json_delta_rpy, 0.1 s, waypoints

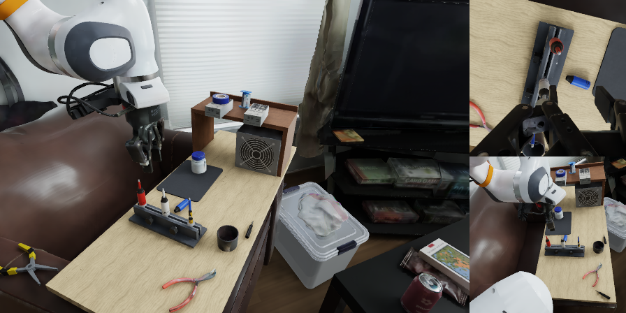R 480 -28 392, 3 -2 -100, 98 18 2, 45. Camera 45 -392 744, 81 29 -52, 36 -93 4

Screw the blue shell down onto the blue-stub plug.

{"arm": {"position": {"x": 22.9, "y": -18.0, "z": -5.0}, "rotation": {"roll": -2.3, "pitch": -1.1, "yaw": 14.5}}}
